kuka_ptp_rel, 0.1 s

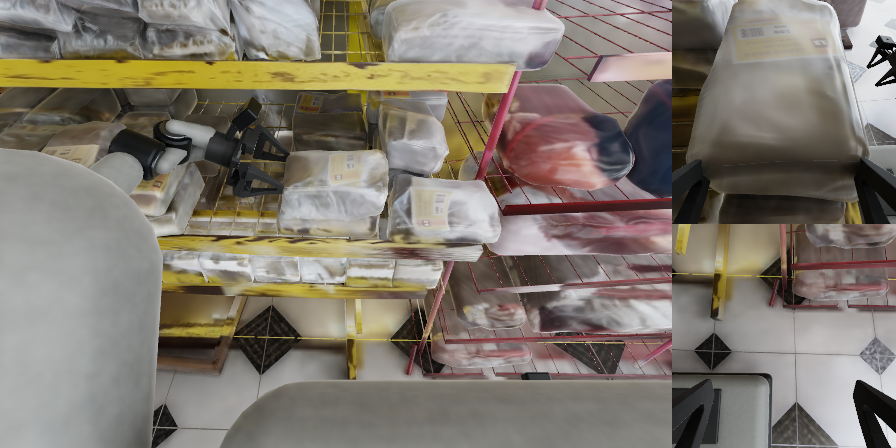R joints 59 67 5 -127 45 7 19, 236 -281 -216, 62 0 -79, 1 -100 0, 89. L joints -29 45 -20 -82 28 -4 -85, 557 160 121, -3 -91 -42, -100 4 -2, 88. Torso joints 644. Base. Camera 64 61 505, 69 0 -73, 0 -100 0

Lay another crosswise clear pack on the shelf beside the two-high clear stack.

L: PTP_REL {A1 -0.67, A2 0.00, A3 -2.35, A4 0.24, A5 0.25, A6 -0.36, A7 0.93}
L: GRIP(84.4)
